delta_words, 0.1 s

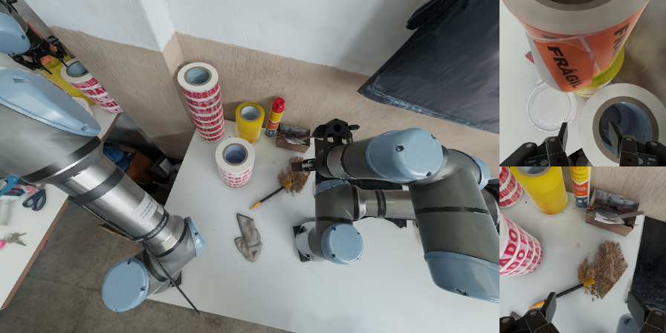R 225 481 208, -5 94 34, 99 0 15, 87. L -710 479 588, -26 94 23, 66 0 75, 55. Camera 751, 6 92 38, 100 -7 0

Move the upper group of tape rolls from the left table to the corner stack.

R right 0 close 1 L down 16 away 5 cw 4 tipright 1 close 1
